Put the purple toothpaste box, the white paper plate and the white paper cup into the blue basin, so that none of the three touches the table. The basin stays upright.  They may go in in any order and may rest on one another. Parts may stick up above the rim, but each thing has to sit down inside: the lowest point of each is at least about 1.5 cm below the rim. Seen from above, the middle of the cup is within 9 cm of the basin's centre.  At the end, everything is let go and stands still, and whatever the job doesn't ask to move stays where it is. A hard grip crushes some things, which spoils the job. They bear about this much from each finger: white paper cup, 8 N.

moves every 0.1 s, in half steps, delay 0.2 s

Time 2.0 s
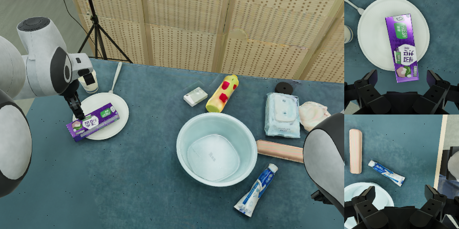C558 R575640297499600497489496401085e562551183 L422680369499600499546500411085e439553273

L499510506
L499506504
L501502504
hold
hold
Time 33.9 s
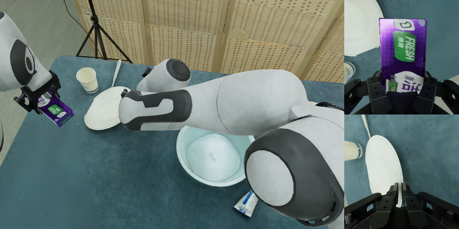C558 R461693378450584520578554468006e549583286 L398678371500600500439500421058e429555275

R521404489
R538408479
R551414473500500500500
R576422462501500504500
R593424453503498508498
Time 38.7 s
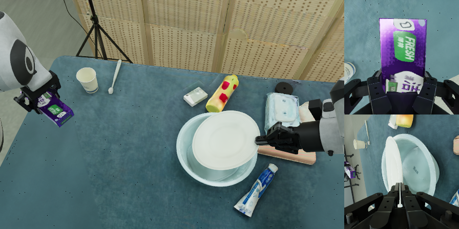C558 R559667333428565524562576480003e570545236 L398678371500600500439500421058e429555275

R496560497
R498550498
R500542500
R502538502
R501526504
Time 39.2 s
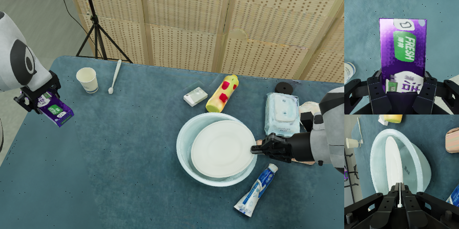C558 R559679332428565524561576479003e581548242 L398678371500600500439500421058e429555275

R501514506
R499506506
R499504506
R501504504
R501504504
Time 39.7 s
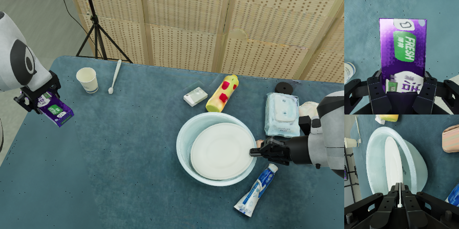C558 R559682332427564523561577480003e586550245 L398678371500600500439500421058e429555275

R501504504
R501504504
R500504502
hold
hold
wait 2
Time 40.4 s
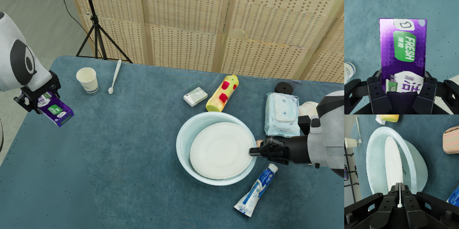C558 R559683332427564524561577480003e586550245 L398678371500600500439500421058e429555275

R502502500500500500515
R502500500500500500515
R502500500500500500513
R498496498
R498494498
R498494498
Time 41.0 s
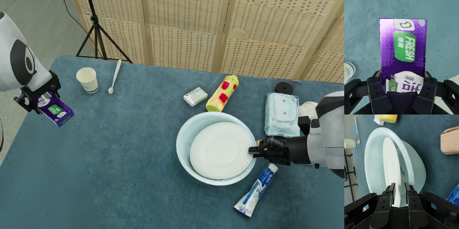C558 R560683332427565524561576480017e587551246 L398678371500600500439500421058e429555275

R498494498
R498494498
R498494498
R498494498
R498494498
R498494498
R500496498
R515484494 L520500495
R529474490 L541498490
R549460487 L577496484
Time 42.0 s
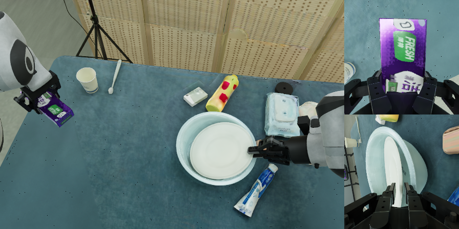C558 R559683332427564524561577480017e587551246 L398678371500600500439500421058e429555275

R563448486 L608494479500500498490
R582434483 L632494476
R599422483 L644492473
R611410483496504499500 L647492470
R617404482496504499500 L645492468502496498490
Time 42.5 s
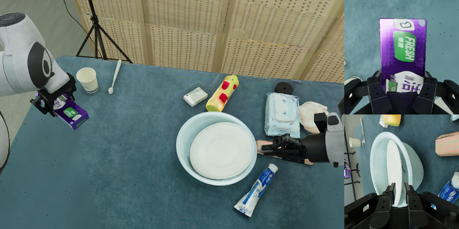C558 R569675330426563523560578483017e584548241 L414678368501600497437499422058e434552271

R609408485496504499500 L641494471
R599416487496504499500 L640494473504496497490
R577434490494504499500 L642494473504494497490
R557450492494504501500 L644494475506494497490
R530470498494504501500 L646494476505494495490
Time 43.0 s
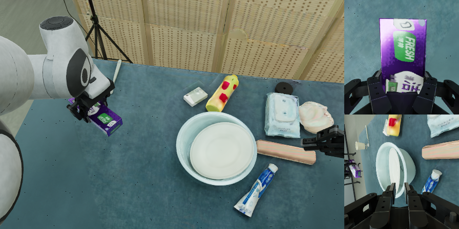C558 R590659327427563524561577483017e580546235 L441676362501600495437497423058e441549265

R512484500 L646496476505496495490
R500494502 L644496479503496496490
R498496500 L644496479503494496490
L647496480503494494490
L649496480503494494490
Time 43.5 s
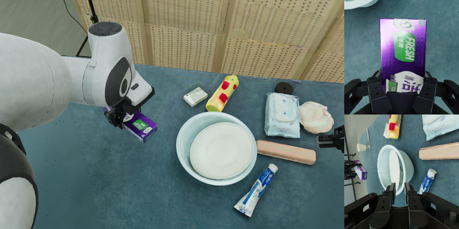C558 R596654327427564524561577482017e580546234 L469675355502600495437497423058e447548262

L649496482503494494490
L651494486503494494490
L654494489503494494490
L656498491501496494490
L658502493499496492490
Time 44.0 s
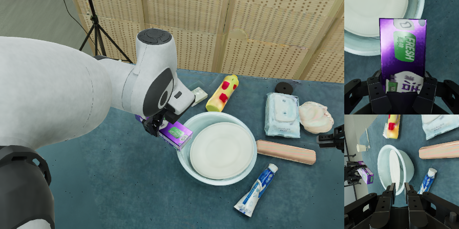C558 R596654327427564524560577479017e580546234 L495674348503600495437498422058e452548261

L658506493497496494490
L651508494497496494490
L645510497496496497490
L617510500496496497490
L596510507
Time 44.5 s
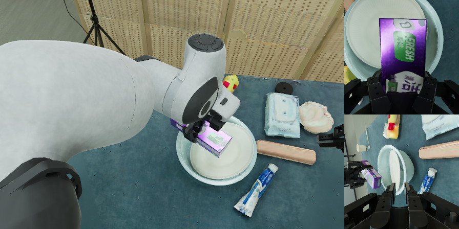C558 R596654327427564524561577479017e580546234 L522672342506600496437501422058e457549263

L560510514
L535510518
L519508520
L515508518
L512506517
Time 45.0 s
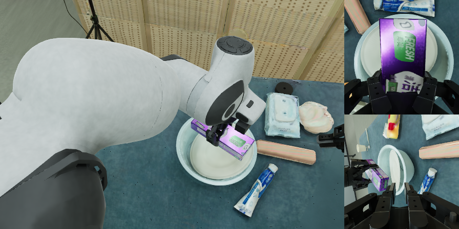C558 R596654327427564524561577479017e580546234 L535672340507600495438501422058e461552267

L512506517
L512506515
L509506509
L506504503
hold
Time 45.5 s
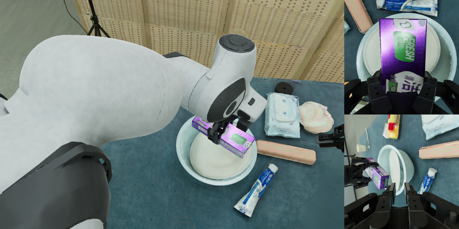C558 R596654327427564524561577479017e580546234 L536673342507600495439500421058e462553269

hold
L498496498
L496496499
L496498499
L496498499
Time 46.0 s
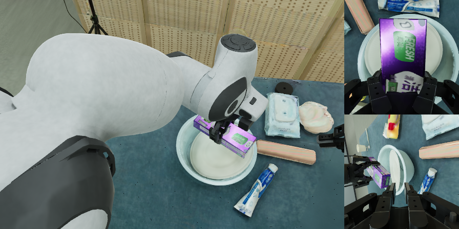C558 R596654327427564524561577479017e580546234 L537673343507600494439500421058e462554270

L498498498
L497498496
L497498496
L498498498
L498498498
L498498498
L498498498
L498498498
L498498498
L498500498
L497500496
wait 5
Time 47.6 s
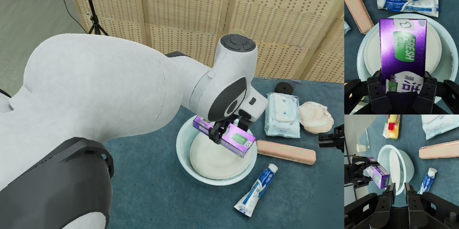C558 R596654327427564524560577479017e580546234 L537673342507600494439500421058e462553270

hold
L503518506
L505534507
L506548511
L510560515
L513560518
L513556518
L513550518
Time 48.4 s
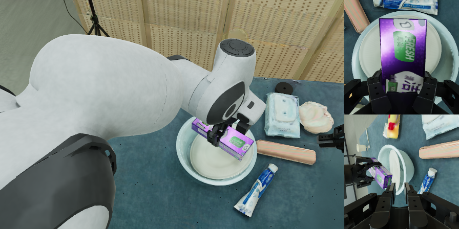C558 R596654327427564524561577479017e580546234 L536677342506600493438498422058e462554271

L514546516
L514544516
L514542514
L514544514
L514544514
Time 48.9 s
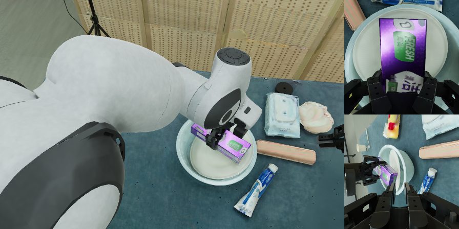C558 R596654327427564524561577479017e580546234 L536684342506600493438498422058e463557275

L514538514
L512530513
L512522513
L512516515
L512516515
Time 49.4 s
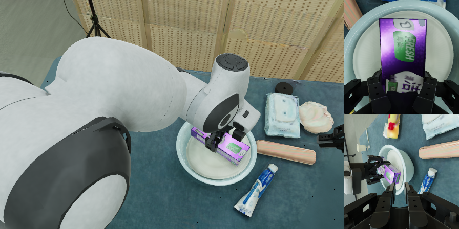C558 R596654327427564524561577479017e580546234 L536688342506600493438498422058e464558277

L512516515
L512516511
L509514509
L507508507
L505504505
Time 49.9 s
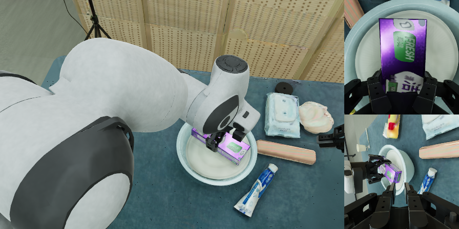C558 R596654327427564524561577479017e580546234 L537689343507600494438500421058e465559278

L503498504
L500496502
L500496500
L498496498
L498496498
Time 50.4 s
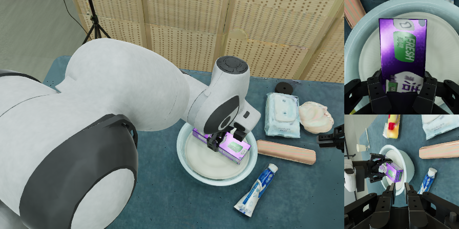C558 R596654327427564524561577479017e580546234 L538690344507600494439500421058e466560279

L498498498
L498498498
L498498498
L498498498
L498498498
L498498498
L498498498
L498498498
L498498498
L498498498
L498498498500500502517
L498498498500500502517
L498498498500500502517
L497498496500500500512
L499498496
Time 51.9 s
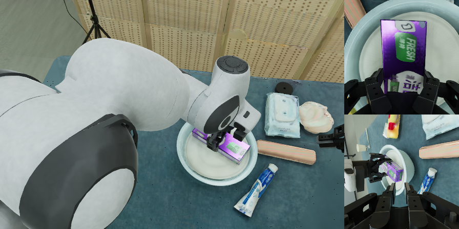C558 R596654327427564524561577479017e580546234 L538690344507600495438500421068e466560279

L497500496
L497502496
L497502496
L497502496
L499502496
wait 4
L500476500
L500454500
L483428506499492496510
L466410515499486490510
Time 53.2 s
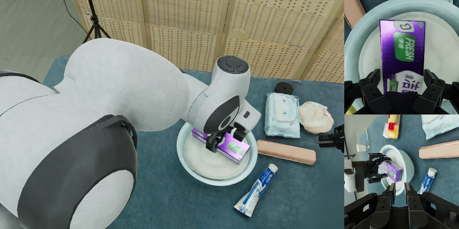C558 R596654327427564524561577479017e580546234 L537689344507600495438500421075e465559278

L431404527500474482507
L402406537501468476500
L371428544502462471500
L353448550504460467500
L344476555505458465500
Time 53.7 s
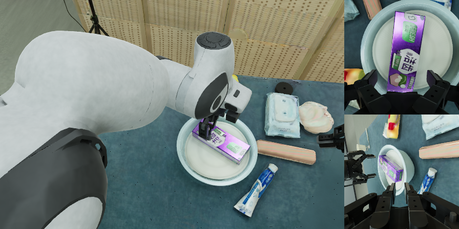C558 R596654327427564524561577479017e580546234 L529674350515599497452504413085e459553270

L339496562510456466500
L338510568510456466500
L340514570510456468500
L342514574510456468500
L343512578512454468500
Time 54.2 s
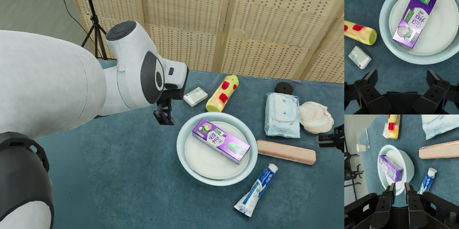C558 R596654327427564524561577479017e580546234 L499669361536593505483512402085e450548263

L343514580512454468500
L344518584510454470500
L344526586510454468500
L347530591508456467500
L353536592508458467500
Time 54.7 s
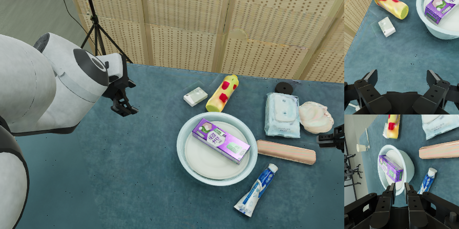C558 R596654327427564524561577479017e580546234 L467670373549584523518516403085e442549265

L357538594508460467500
L363542593508460469500
L365546593510462468500
L367550591510462468500
L365554591510462468500
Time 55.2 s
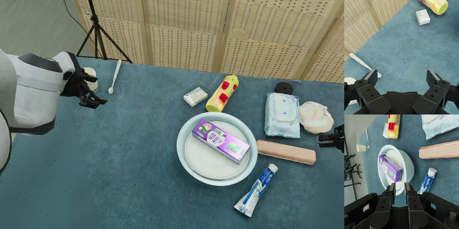C558 R596654327427564524561577479017e580546234 L439674385554574541550511414085e432554274

L369556588510464470500
L374556586510464472500
L395550575509472479500
L416542566510478483500
L448530551509486489500
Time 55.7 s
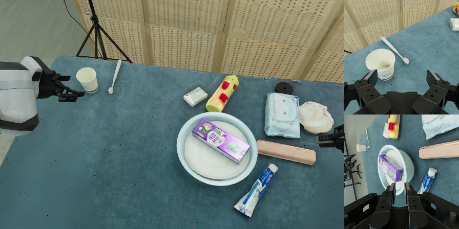C558 R596654327427564524561577479017e580546234 L415681396554563556571502430085e421563283

L471520538507492493500
L486512528505496495500
L491508523506498497500
L491506521506498497500
L492508519506498497500
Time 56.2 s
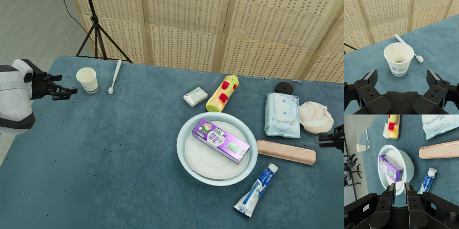C558 R596654327427564524561577479017e580546234 L407685401552559561576499435085e416569288

L492510515
L493510509
L495506505
L496502503
hold
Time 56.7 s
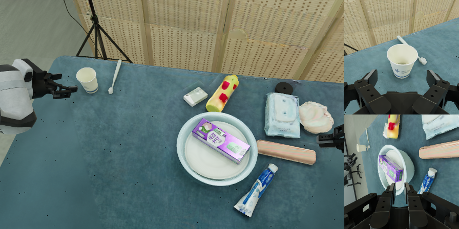C558 R596654327427564524561577479017e580546234 L407686403553558562577499436085e415570289

L502496500
L504496497
L504496497
L504498497
L501498496
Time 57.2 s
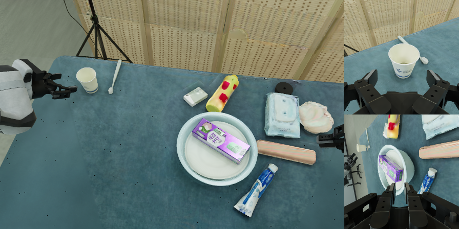C558 R596654327427564524561577479017e580546234 L406686404553557563577500436085e415571289

L499498496
L499498496
L499498496
L501498496
L501498496
L501498496
L501498496
L501498496
L501498496
L509516505
L514532514
L522552525
L525570537
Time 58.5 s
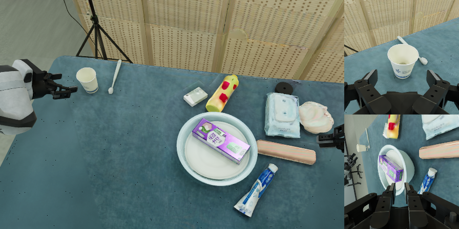C558 R596654327427564524561577479017e580546234 L407686403553557563577500436085e415571290

L526578545
L523576553
L513558549
L508550547
L504544546
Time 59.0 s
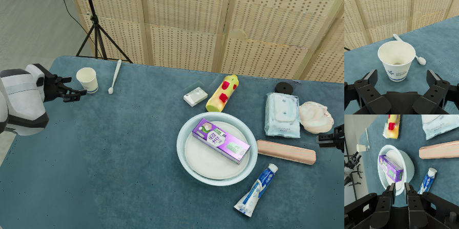C558 R596654327427564524561577479017e580546234 L413694406554556562576498435085e415575293

L504542544
L501538540
L503536536
L501536534
L503534534
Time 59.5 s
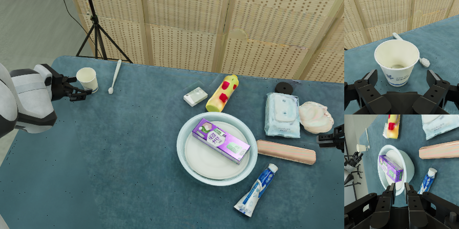C558 R596654327427564524561577479017e580546234 L416698410555556562576498435085e415580297

L503536534
L503536534
L500534532
L498530527
L495526525
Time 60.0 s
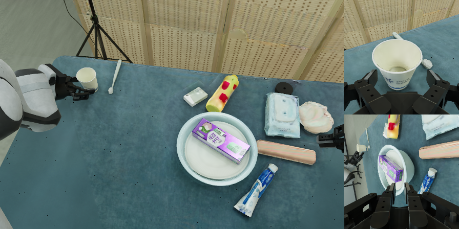C558 R596654327427564524561577479017e580546234 L417700412555556562576498435085e415582299

L495522521
L495522521
L495522521499498504479
L496520517499498504479
L498516512498498502482
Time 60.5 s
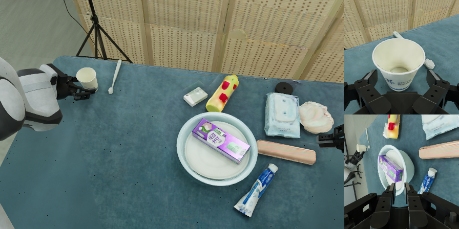C558 R596654327427564524561577479017e580546234 L417701413554556562576499435085e415583299

L497508506498498500491
L496502503
L496496499
L496496499
L497496496
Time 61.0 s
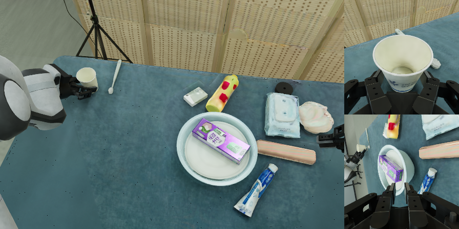C558 R596654327427564524561577479017e580546234 L417704416553557563577500436064e415586301

L499496496
L501496496
L503496496
L503496496
L503496496
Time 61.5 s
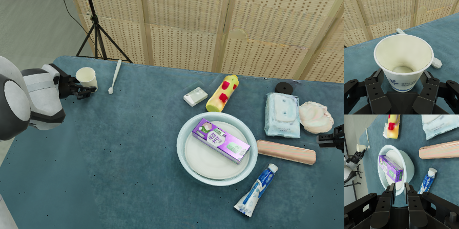C558 R596654327427564524561577479017e580546234 L416704416552558563577500436064e415587301

L503496496
L501496496
L501496496
L501496496
L501496496
L501498496
L501498496
L501500496
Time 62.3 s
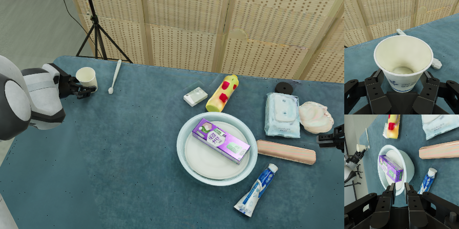C558 R596654327427564524561577479017e580546234 L417704416552558563577499436064e415586301

hold
hold
hold
hold
L500486500
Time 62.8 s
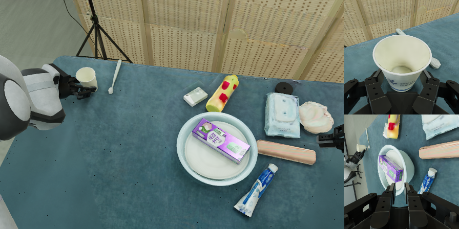C558 R596654327427564524561577479017e580546234 L417704415552558563577499436064e416585301

L502472500
L504460497502502500500
L507450493
L520434483500508500500
L529420474498512500500
L541406462498516500500
L548398453498518502500
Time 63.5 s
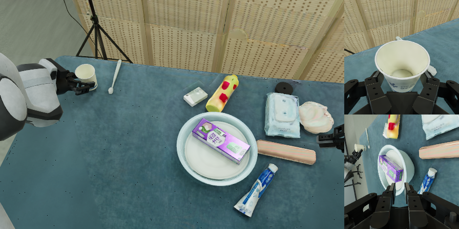C558 R596654327427564524561577479017e580546234 L418696415553556563577500436064e417581298

L562404439498520502500
L575412427496520503500
L593434413496520503500
L606452401496522503500
L617466393496522503500
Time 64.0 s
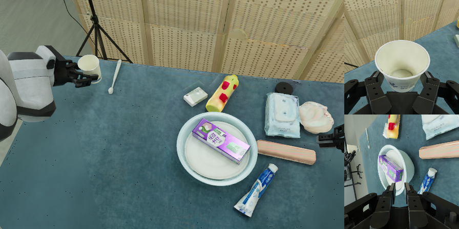C558 R596654327427564524561577479017e580546234 L428678409560556558570500428064e422568289

L619472393499522504500
L619472393501522504500
L617470395503522504500
L616468400504522503500
L614468402506522503500
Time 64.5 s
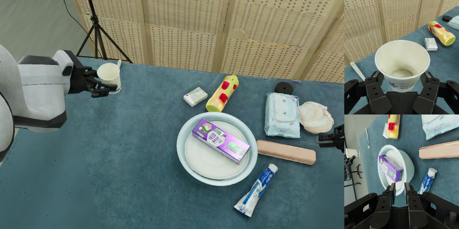C558 R596654327427564524561577479017e580546234 L450672391566558548560497420064e431557278

L614468404508520503500
L614468404508520503500
L614472404508520503500
L614474404506520503500
L614480406506520503500
